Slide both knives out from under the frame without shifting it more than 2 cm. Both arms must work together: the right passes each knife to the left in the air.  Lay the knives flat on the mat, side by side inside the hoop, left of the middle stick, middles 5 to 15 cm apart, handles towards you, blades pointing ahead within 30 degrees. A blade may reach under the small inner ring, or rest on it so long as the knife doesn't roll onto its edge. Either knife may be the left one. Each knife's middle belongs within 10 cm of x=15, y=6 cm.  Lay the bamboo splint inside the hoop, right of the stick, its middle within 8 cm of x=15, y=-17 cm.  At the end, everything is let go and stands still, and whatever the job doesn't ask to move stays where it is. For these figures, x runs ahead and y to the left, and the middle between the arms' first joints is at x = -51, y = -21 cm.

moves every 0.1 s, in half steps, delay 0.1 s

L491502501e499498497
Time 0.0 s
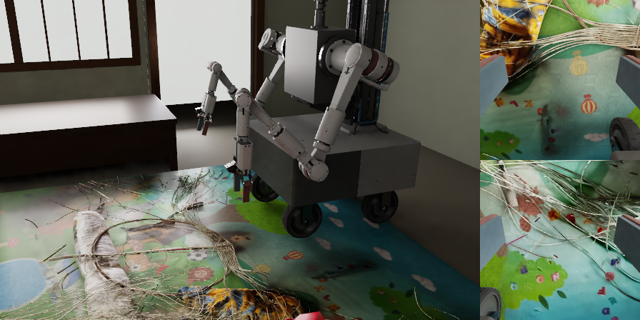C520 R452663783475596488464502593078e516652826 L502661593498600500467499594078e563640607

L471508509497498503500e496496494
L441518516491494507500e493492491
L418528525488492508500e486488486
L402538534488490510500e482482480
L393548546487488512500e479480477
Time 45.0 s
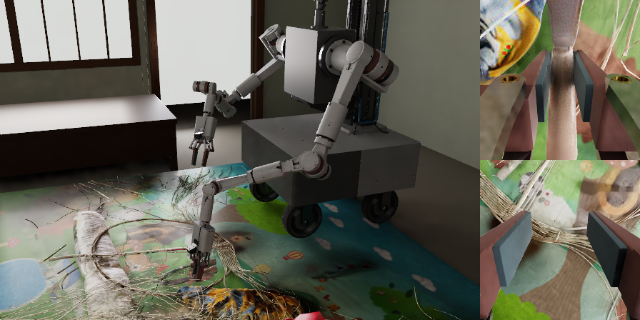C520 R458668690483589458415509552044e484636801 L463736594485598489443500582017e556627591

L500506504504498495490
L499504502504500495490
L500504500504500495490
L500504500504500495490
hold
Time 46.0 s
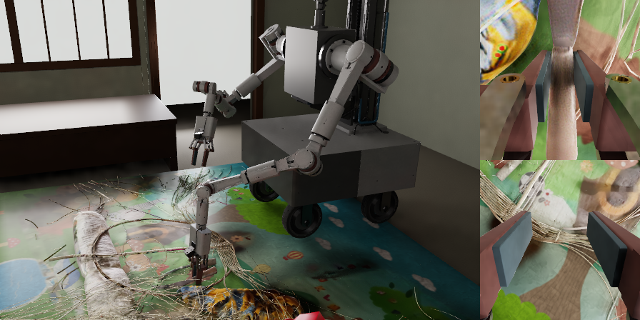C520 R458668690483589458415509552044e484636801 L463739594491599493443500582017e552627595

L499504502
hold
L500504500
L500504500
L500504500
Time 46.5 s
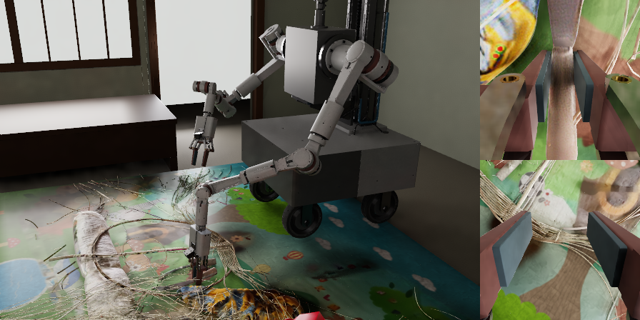C520 R458668690483589458415509552044e484636801 L463740594491599493444501583017e552627596

L500500500
L500500500
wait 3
L500498500
L500498500500502500522
L500500500500502500522
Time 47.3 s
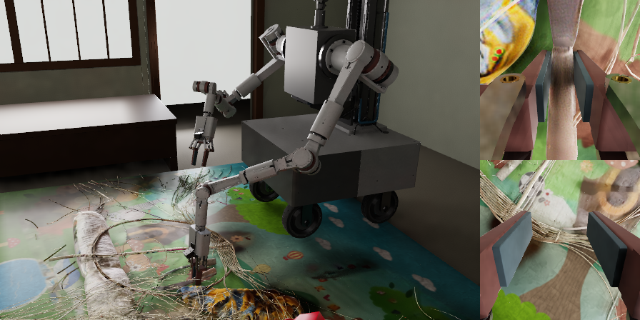C520 R458668690483589458415509552044e484636801 L463740594491599493444500583018e551627596

L500500500500500500518
hold
hold
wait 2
L500476500
L500454500
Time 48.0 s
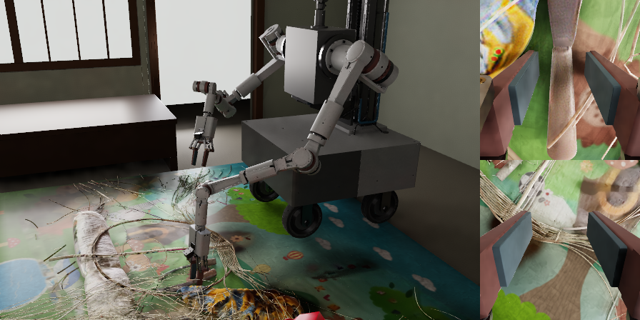C520 R458668690483589458415509552044e484636801 L463738596491599494444500583037e552626594

L495430502499502504505
L493410506495504507505
L489404513493508512516
L485406518491512518514
L484408520489514519521
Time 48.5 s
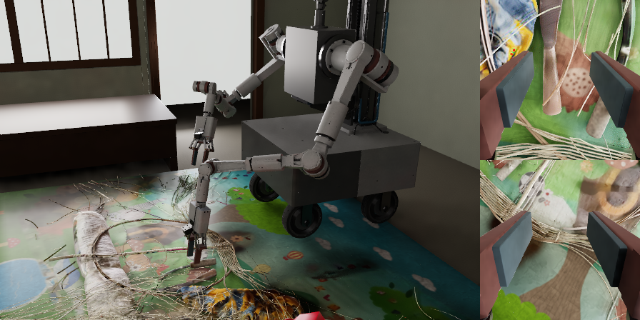C520 R458668690483589458415509552044e484636801 L459714598481598490449499586052e558625586

L483410522489514517514
L483408522489514517520e521506489
L483408522491514518514e518510496
L492448516496508511509
L499488504
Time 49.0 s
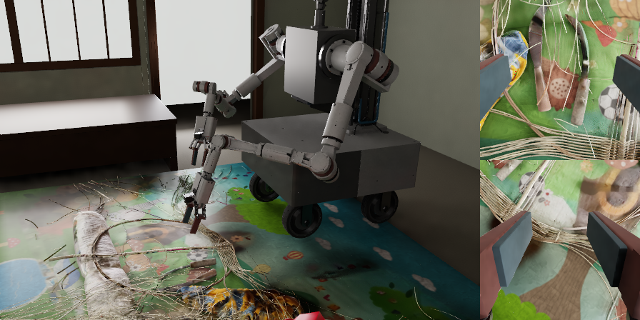C520 R458668690483589458415509552044e484636801 L455693604466593485459500591076e563626582

hold
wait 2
R503516514506496500500e503504503
R514562550521488501500e513512516
R529614594537478503500e525524531
R545650638551468500500e537532544
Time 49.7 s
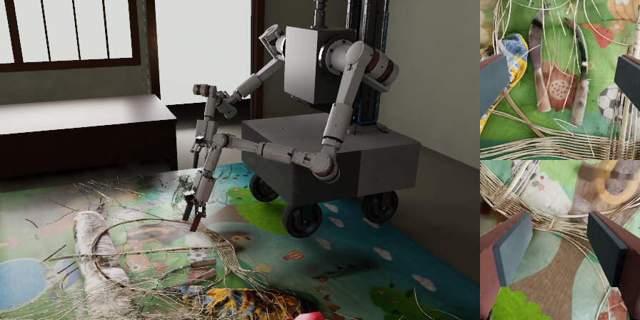C520 R461680700485594470410500544044e487639804 L456693604466593485459500591076e564626582

R561662670560460494500e546536549
R573654687561456491500e548534554
R579628685557456485500e547530552
R576602675553460483500e545524546
R562570638540470485500e535518537
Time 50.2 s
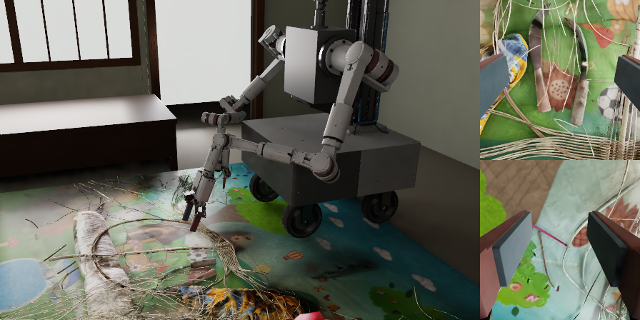C520 R478717747496598520400495502044e497646815 L456693604466593485459500591076e564626582

R540538583523482489500e521510523
R516514532510494497500e507504509
R502502505
hold
hold
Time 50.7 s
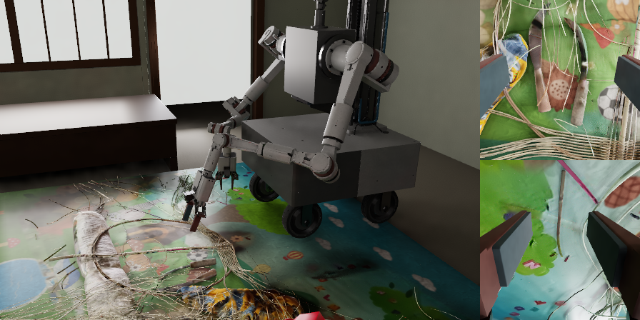C520 R484722758498595530400500494044e503648821 L456693604466593485459500591076e564626582

hold
R499530521500502500500e512504519
R496586563500504500500e533510555
R500596581501506498500e539510561
R504544546e520504531
R503510514
hold
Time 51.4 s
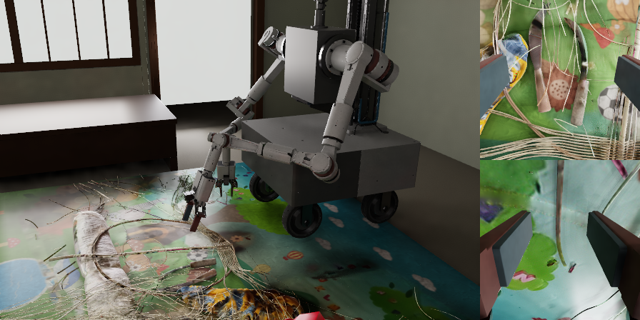C520 R483737770499595531400500498044e507649829 L456693604466593485459500591076e564626582

hold
hold
R500502500500498500475
R500504500500500500475
R500504500500500500483
R500504500
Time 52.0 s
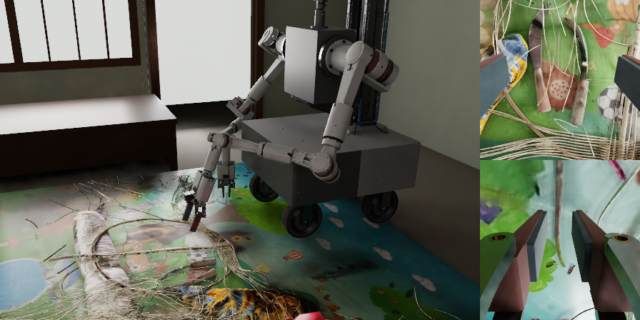C520 R483737770499595530400500497018e508649829 L456693604466593485459500591076e564626582

R500506500e515508493
R500506500e517508494
R504506500
hold
R500504500
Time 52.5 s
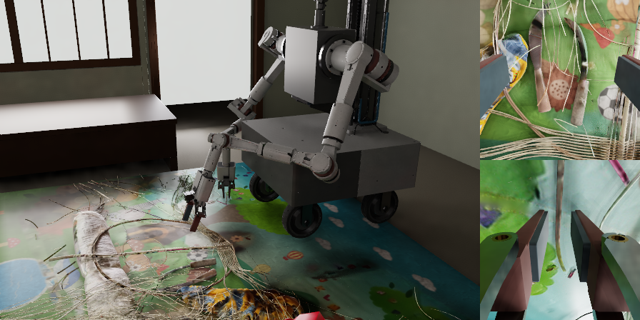C520 R483738770499595530400500497018e509650828 L456693604466593485459500591076e564626582

R500504500
R500504500
R500506500
R500506500
R500506500
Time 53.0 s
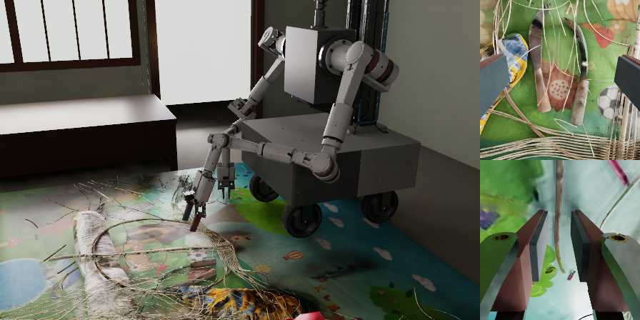C520 R483739770499595530400500497018e509650828 L456693604466593485459500591076e564626582

R500500500
R500500500
R500502500
R500498500
R502496501
hold
R500500500500500500488
R500502500500500500488
R499502502500500500494
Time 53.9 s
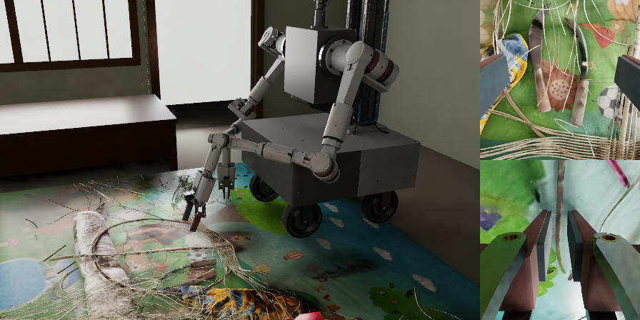C520 R483739769499595530400500497003e509650828 L456693604466593485459500591076e564626582

hold
hold
hold
hold
hold
hold
R500502500
R500500500
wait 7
R500476500
R500450500
R486434474499490504500
R473428447496480505500
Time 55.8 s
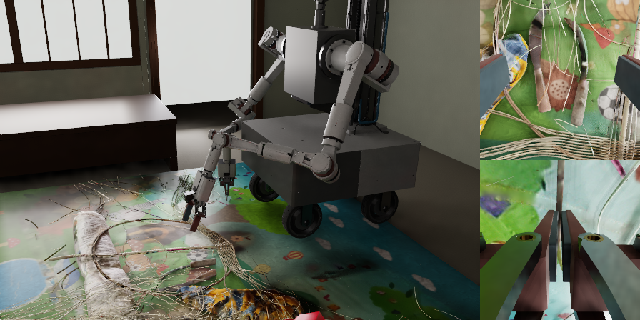C520 R482730769498595531400499495003e507649826 L456693604466593485459500591076e564626582

R463434428495474507500
R458442418495470507500
R457440414493468506500
R457440416493468506500
R457440414493468506500e471484445
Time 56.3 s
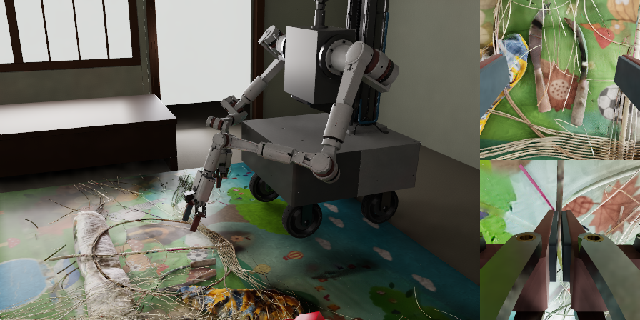C520 R472714748485596523406493467003e497645815 L456693604466593485459500591076e564626582

R457440414495468509500e475484442
R459440414493470508500
R459442416493470506500
R457440416495468507500
R457440416495468507500
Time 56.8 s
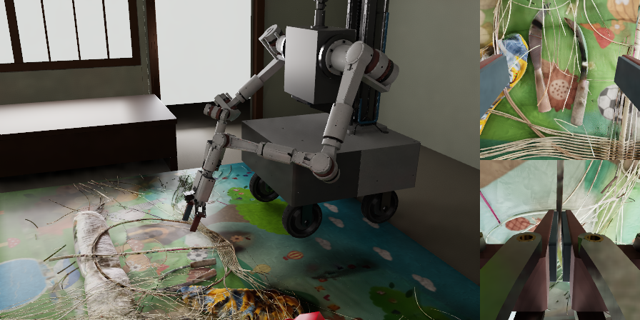C520 R461698726473596512421485441003e488639801 L456693604466593485459500591076e564626582

R457440414493468506500e480474450
R459440416493470506500e485476449
R479466452497484503500
R493490489
hold
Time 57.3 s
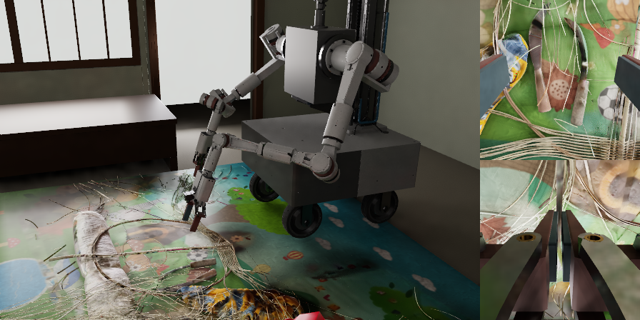C520 R453687710468595502435480427003e483633792 L456693604466593485459500591076e564626582

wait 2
R500506494e501500498
R498520476498494499500e503500491
R497540456497486497500e504500482
R496560441498482495500e507496470
R495574428498478495500e508494460
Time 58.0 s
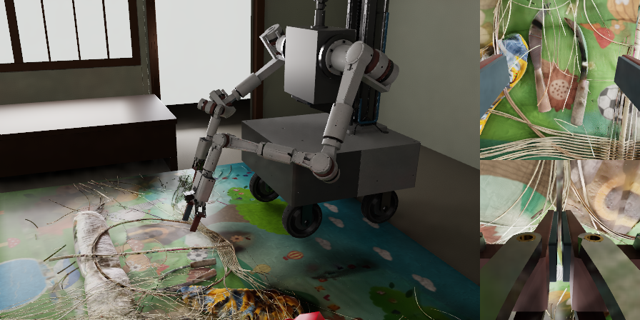C520 R452696702470595498441480422003e485633788 L456693604466593485459500591076e564626582

R493582421498476495500e510492455
R486588422497476497500e513492454
R481590425496474500500e516492452
R476588433494476504500e517492453
R468582443495478507500e517490453
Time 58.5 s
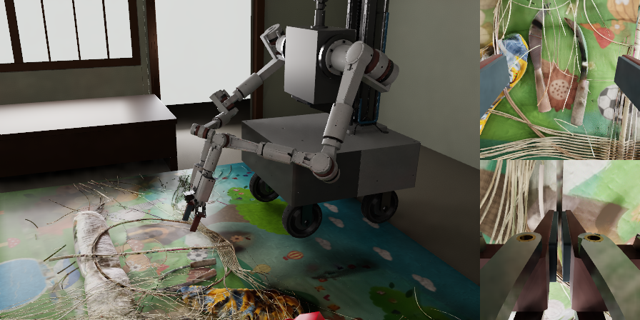C520 R448719681472595487461476411003e488631777 L456693604466593485459500591076e564626582

R460572453497480509500e517488453
R456558462496484511500e515488459
R457546473496486511500e515490465
R458532482498488512500e513492471
R467520490498492510500e510494478
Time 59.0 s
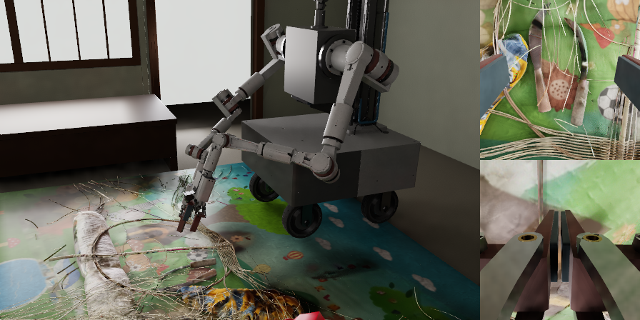C520 R436734671466591478478470407002e492629767 L456693604466593485459500591076e564626582

R481510495498496506500e506496489
R494504498e502498494
hold
hold
hold
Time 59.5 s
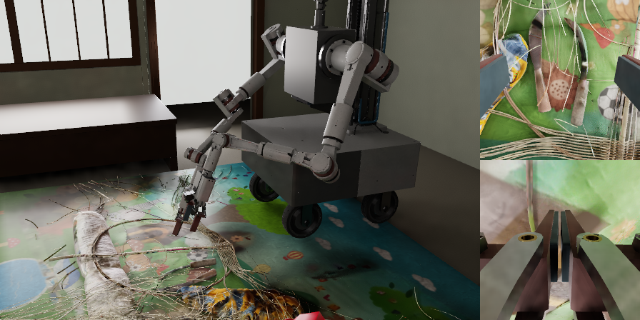C520 R434735671464590477481468407002e493629765 L456693604466593485459500591076e564626582

hold
R500502500
R500504500
R500504500
R500504500e521508491
R500506500e525510490
R507508498
R503506499
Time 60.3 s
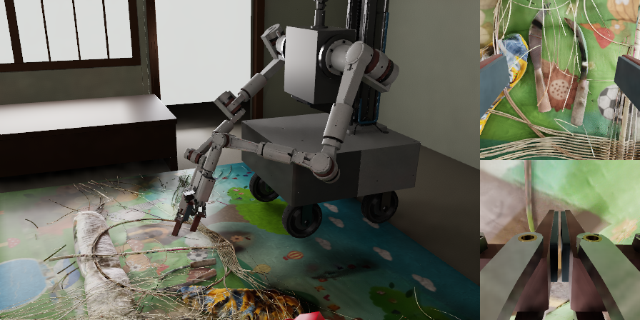C520 R434736670464590477480468407002e496630764 L456693604466593485459500591076e564626582

R500504500
R500504500
R502506501e521506489
R500506500e524506488
R507508498
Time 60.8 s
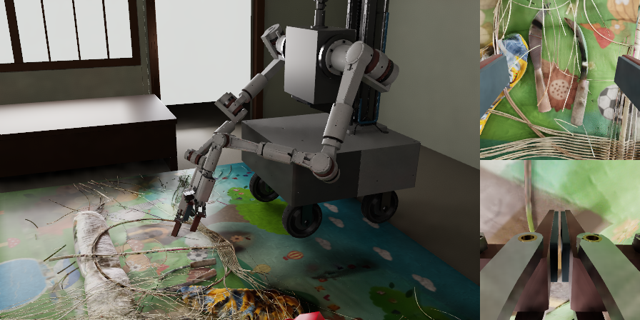C520 R433737671463590477481468407002e498630763 L456693604466593485459500591076e564626582

R503506499
R502506501
R502506501
R500504500
R500504500
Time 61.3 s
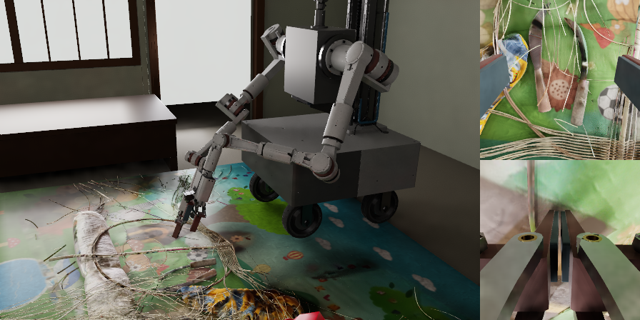C520 R433739671463590477481468407002e500630761 L456693604466593485459500591076e564626582

R500506500
R500500500
R500500500
hold
hold
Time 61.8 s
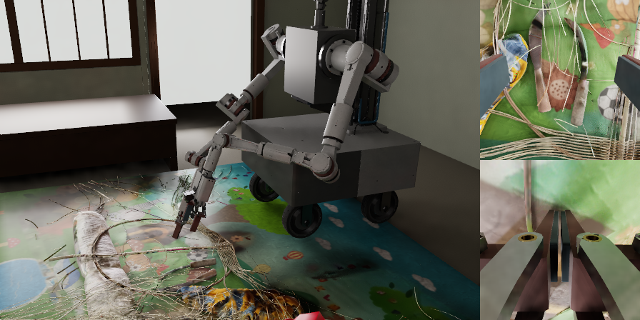C520 R434739670463590477481468407002e500630761 L456693604466593485459500591076e564626582

hold
R500498500
R500496500
R500498500502500501513
R500498500502500501513
R500498500500500500509
hold
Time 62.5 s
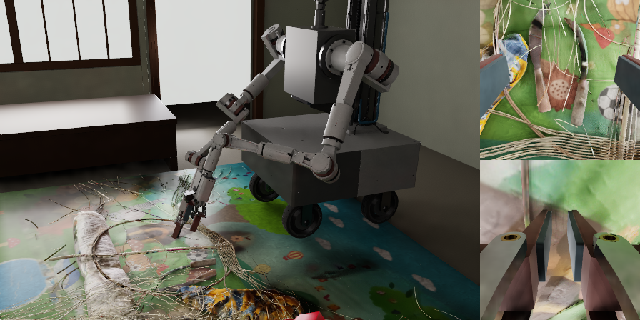C520 R434738670463590477481468407013e500630760 L456693604466593485459500591076e564626582

hold
hold
hold
R500500500500500500517e499500502 Le500500500
R500486500500500500517
R500484500500498500511e493504514 Le500500500
